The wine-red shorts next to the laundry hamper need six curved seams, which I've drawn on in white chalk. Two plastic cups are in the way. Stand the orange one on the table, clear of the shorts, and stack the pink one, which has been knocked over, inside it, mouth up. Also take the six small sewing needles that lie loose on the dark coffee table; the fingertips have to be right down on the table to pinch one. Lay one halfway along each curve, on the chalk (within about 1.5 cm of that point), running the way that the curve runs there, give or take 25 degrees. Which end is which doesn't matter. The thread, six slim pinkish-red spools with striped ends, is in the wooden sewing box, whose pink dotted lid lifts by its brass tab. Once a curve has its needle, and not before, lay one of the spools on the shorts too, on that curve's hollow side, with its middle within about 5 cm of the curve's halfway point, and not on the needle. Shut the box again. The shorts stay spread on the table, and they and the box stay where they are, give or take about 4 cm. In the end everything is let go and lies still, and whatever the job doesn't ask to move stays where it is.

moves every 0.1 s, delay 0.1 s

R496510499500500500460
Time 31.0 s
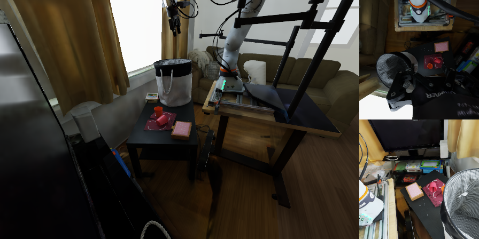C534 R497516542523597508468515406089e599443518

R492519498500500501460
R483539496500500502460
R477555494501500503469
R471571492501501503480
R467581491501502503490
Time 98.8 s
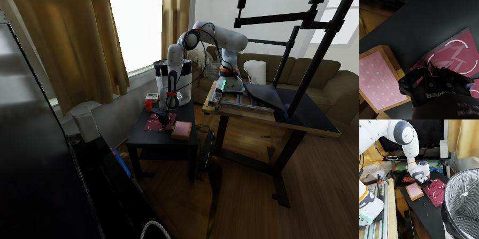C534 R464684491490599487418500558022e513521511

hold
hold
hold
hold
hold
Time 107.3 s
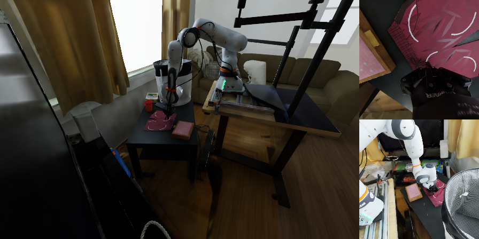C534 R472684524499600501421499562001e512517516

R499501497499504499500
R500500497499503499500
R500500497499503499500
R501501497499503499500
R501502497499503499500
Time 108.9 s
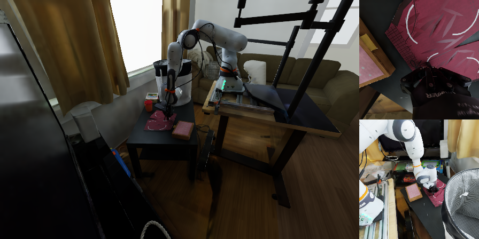C534 R472686523500600500424501565001e512519516

hold
R501498501
R501498502
R500498502
R500498502
R500498501
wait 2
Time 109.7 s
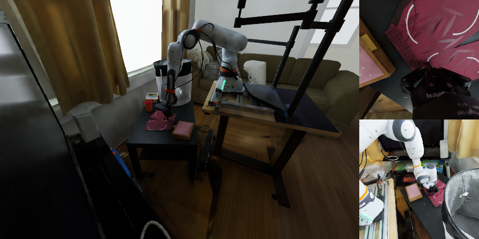C534 R471685523501600500424501565001e512519516

hold
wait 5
R502500500500500500526
R502500500500500500526
R502500500500500500524
R502500500500500500514
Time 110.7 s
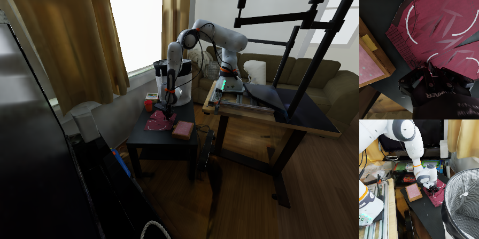C534 R472685523501600500424501565022e512518516

hold
hold
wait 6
R500489501
R501478501
R513469510501497500500
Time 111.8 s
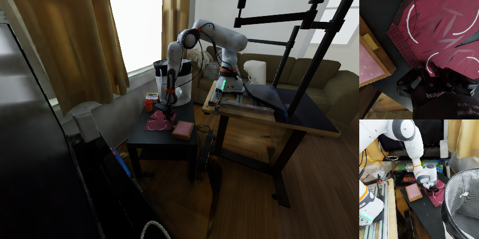C534 R472684523501600500424501565027e513516516

R526464520503495500500
R548471536505491499500
R564479548506488497500
R575490555506486496500
R579498558506485496500
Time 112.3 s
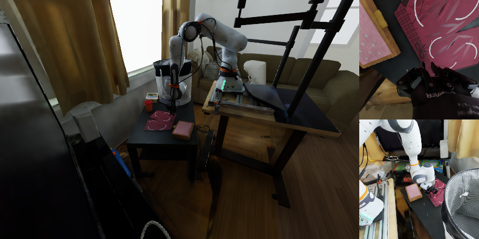C534 R485676533503600505420499560027e514508518

R574503555505485497500
R568506551505485497500
R554512542504487497500
R544518535503488498500
R528523523502490499500
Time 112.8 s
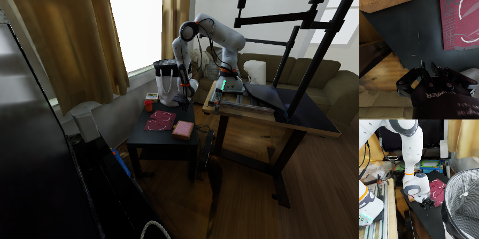C534 R515676553508599514412500548027e513509528

R517527516501492500500
R507527509500494501500
R499527506500495501500
R493524504500496502500
R491522504500496502500
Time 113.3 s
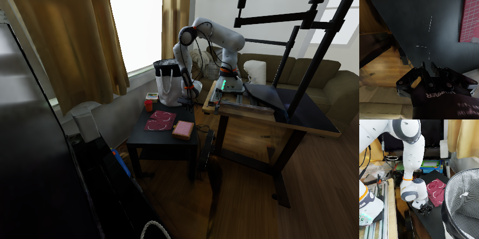C534 R522680556509598516411501545027e512515531

R491519504500496502500
R492516503499496502500
R492514503499496502500
R493513503499496502500
R493514503499496502500
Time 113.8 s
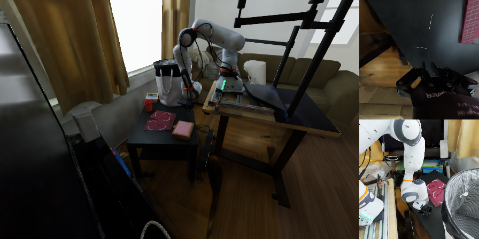C534 R521682557509598516410501544027e512517531

R493516504499496502500
R495516504500497501500
R497514503
R497511501
R497509501
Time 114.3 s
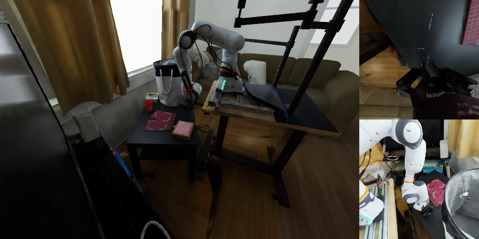C534 R520686557508598516409500542027e512520532

R497508501
R497507501
R498506500
R498505500
R498504500
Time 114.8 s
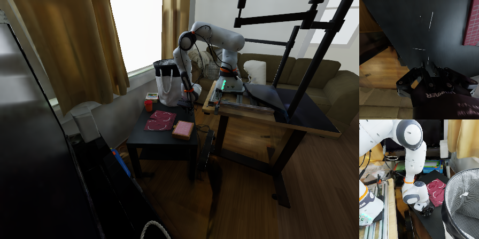C534 R520687557508598516409500542027e512522532

R498503500
R498503500
R498503500
R499502500
hold
hold
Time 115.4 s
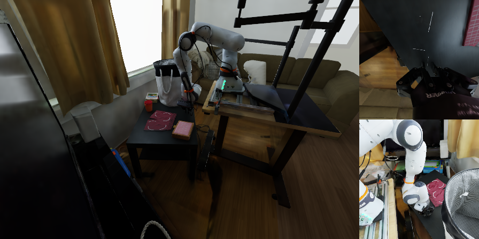C534 R519687557507598516409500541027e512522532

R500500500500500500473
R500497500500500500473
R500497500500500500476
R501498500500500500487
R500488499
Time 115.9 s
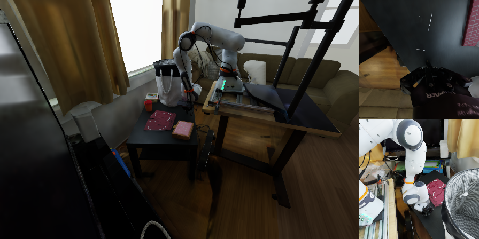C534 R519687558507598516409500541001e512522532

R500478499
R489466494498492499500
R479455488497484499500
R459454479495470498500
R447458472495460497500
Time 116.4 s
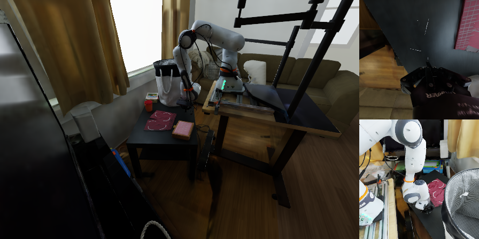C534 R512682556502599515404498527001e512517531

R440467467495453496500
R436476466496450495500
R433483467497448496500
R431488470499448497500
R430491471500447498500
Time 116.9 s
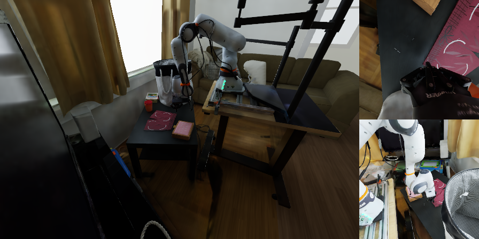C534 R485675542495600507407498464001e513509526

R430492472501447499500
R428493472502447500500
R427496471502447501500
R427499470502448502500
R427503472502449502500
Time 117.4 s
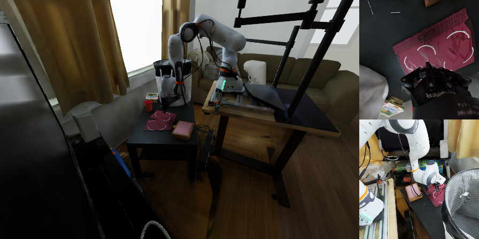C534 R458671530488599503453497412001e513510528

R432508476503453503500
R435512478503457503500
R447519483503466503500
R456525486502473502500
R471528492502483501500
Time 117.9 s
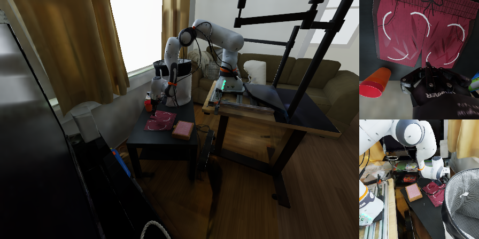C534 R437674521483598498505499400001e512520534

R482529496501490500500
R489524499501495500500
R493518499
R494512500
R495507500
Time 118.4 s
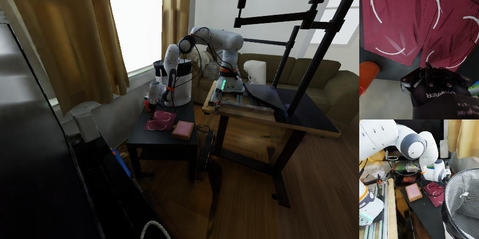C534 R433683520482598497514500401001e513531536

R496503500
R497500500
R498500499
R498500499
R499501499
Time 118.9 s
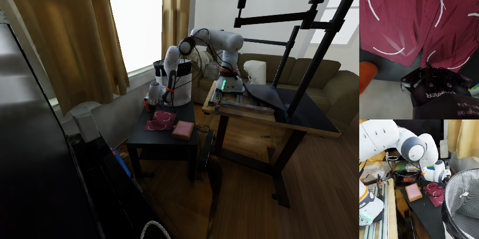C534 R432684520481598497514500401001e513533536

R500502500
R500502500
hold
hold
hold
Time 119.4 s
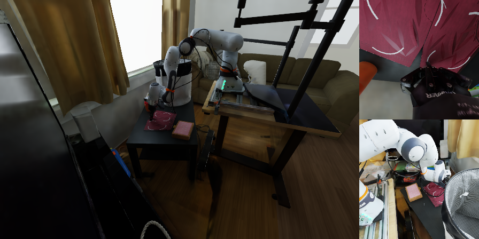C534 R432685520481598497514500401001e513534536

hold
hold
hold
hold
hold
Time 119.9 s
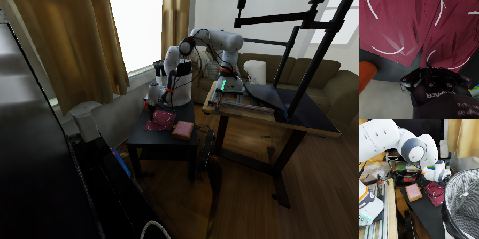C534 R432685520482598498514500401001e513534536

hold
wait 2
R501500500500500500526
R501500500500500500526
R501500500500500500524
R501500500500500500514
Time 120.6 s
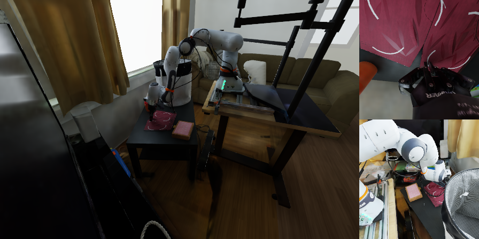C534 R432685520483598498514500401022e513534536

hold
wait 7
R501490500
R502480500
R515469504499504498500
R529460507498507497500
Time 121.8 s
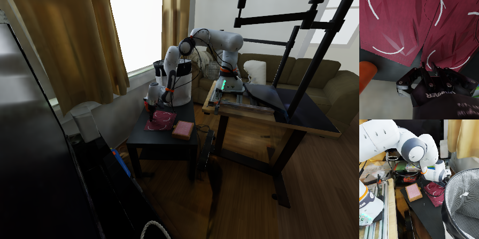C534 R432684520483598498514500401027e513532536

R553462514497512494500
R574467519496517492500
R590477523496520491500
R597483524496522490500
R599487524496523490500
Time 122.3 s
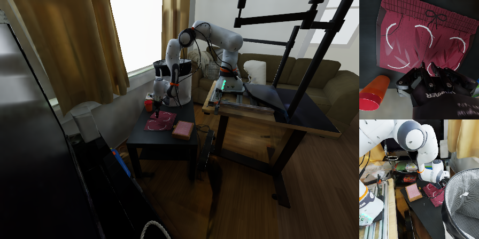C534 R454678526491600496498496400027e513518540

R597487523497524490500
R593487523498524490500
R591487523498524491500
R588487523499524491500
R586488524499524491500
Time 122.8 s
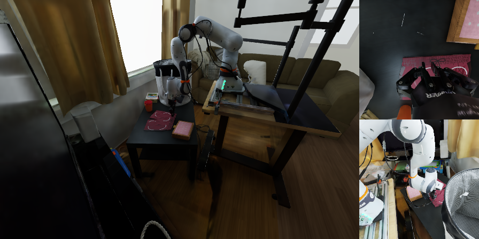C534 R490679533505600493473494404027e515511543

R579490523500523492500
R571493521501522493500
R556497518501519495500
R545502515502516496500
R528508512502512498500
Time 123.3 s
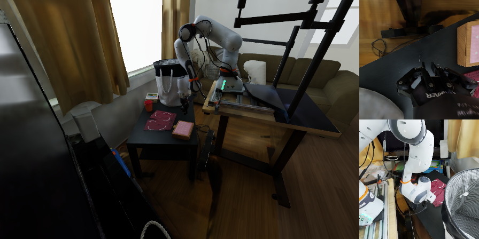C534 R518679539514598490453498412027e516511548

R517513510502510499500
R506515507502507501500
R499515506501506502500
R494514507502505502500
R492512508502505502500
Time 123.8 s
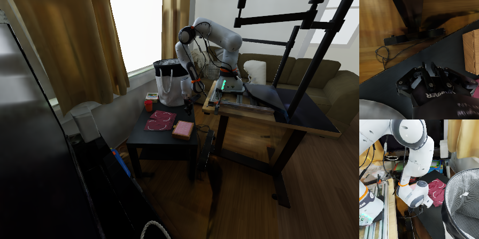C534 R525683540517598489449499414027e516514549

R491509508502505502500
R491507507502504502500
R492505507502504502500
R492504507502504502500
R493505507502504502500
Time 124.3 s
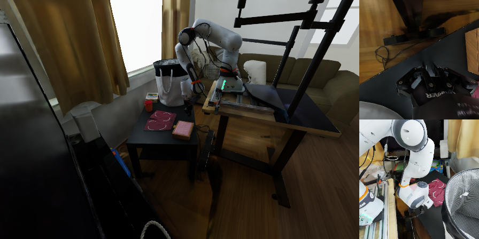C534 R524684540517598490448500414027e515516549

R493506507502504502500
R494507506501503502500
R496507504
R497507503
R497506503
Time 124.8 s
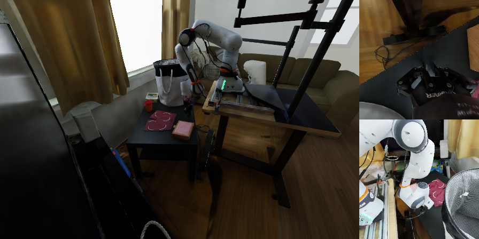C534 R523686541516598490447500415027e515517549

R498506503
R498506502
R498504502
R498503502
R497502503
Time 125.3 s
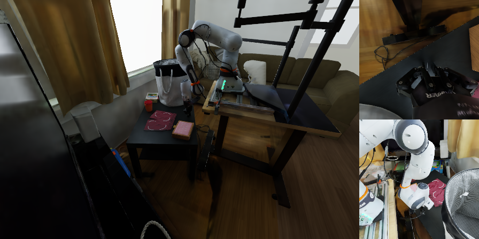C534 R523687541515598490447500415027e515519549

R497502503
R497502503
R497502503
R497502503
R497502503
R497499503501502501473
R497497503501502501473
R498497503501502501476
R498497502501501501487
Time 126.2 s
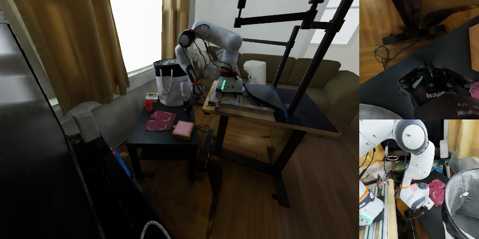C534 R523687541515598490446500416003e515518549

R498487502
R498478502
R486466503501505500500
R475456504501509500500
R453456505501515500500
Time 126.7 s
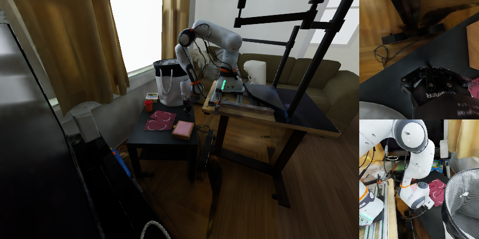C534 R519684541512599490444499417001e516515550

R438459505501520499500
R426468506500523498500
R418478507500525498500
R415486507500526498500
R415492506500526498500
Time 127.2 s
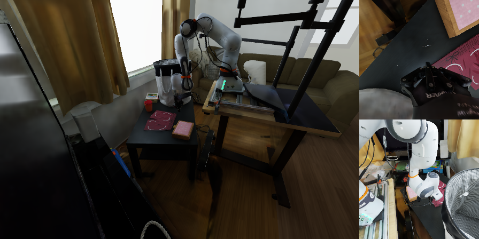C534 R495674544509599488426499433001e519505554

R415496504499526498500
R414499503499527498500
R414503503498527498500
R415506503498526498500
R421512503498524498500e488543485
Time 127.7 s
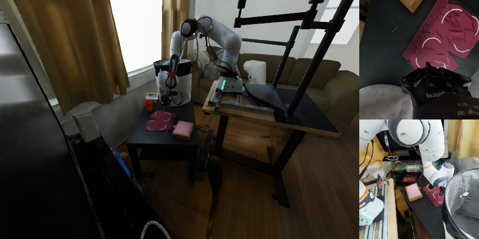C534 R460670547504599485407499464001e518510554

R427516502498521498500
R440524499499517498500
R452529498500513498500
R469532499500509498500
R482532501501505498500
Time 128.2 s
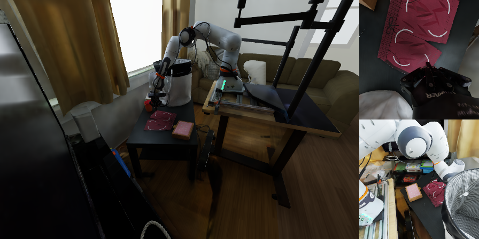C534 R439675547501598482401498485001e516522551

R490526501501503499500
R493520502
R495513501
R495509500
R496505499
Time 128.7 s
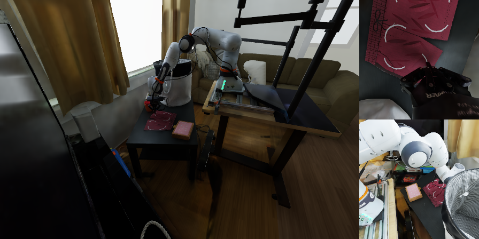C534 R438683548500598482401498487001e516532550

R497502499
R498502499
R498502499
R499503499
R500504499
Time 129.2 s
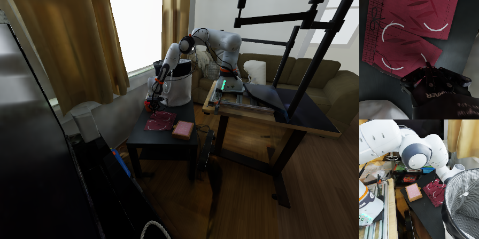C534 R437684548500598482401497487001e516533549

R500503499
R500502499
hold
hold
hold
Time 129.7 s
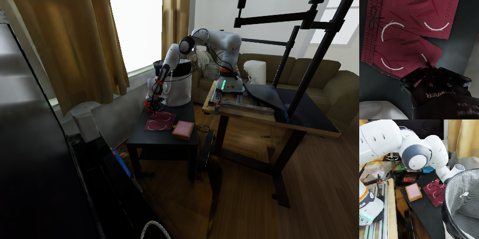C534 R437685548501598482401498487001e516534549

hold
hold
hold
hold
hold
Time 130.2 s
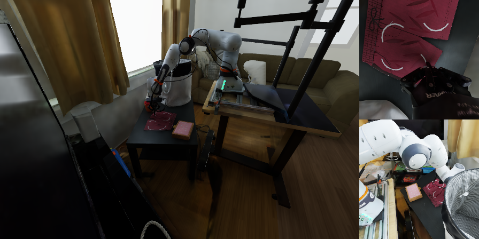C534 R437685548502599483401500487001e515535548

hold
hold
hold
R500499499499500500526
R500499499499500500526
R500499499499500500524
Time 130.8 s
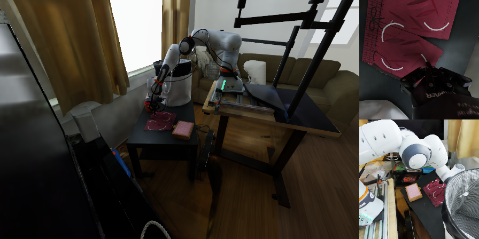C534 R437685548502599483401500487012e515535548

R500499499499500500514
hold
hold
hold
hold
hold
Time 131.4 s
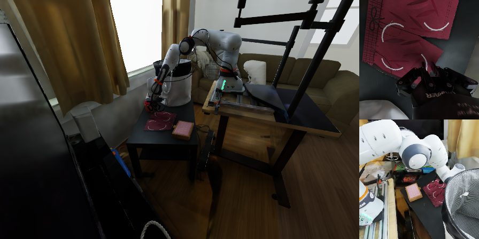C534 R437685548502599483401500488027e515535548

hold
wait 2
R501491500
R501481500
R514471498501502499500
R527462495502506498500
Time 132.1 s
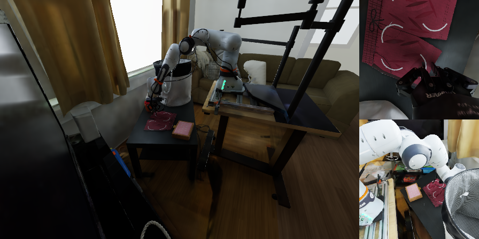C534 R436683548501598482401499488027e515532548

R553465490504512498500
R573470486506518498500
R592480486508522497500
R602486486510524496500
R604488487510525497500
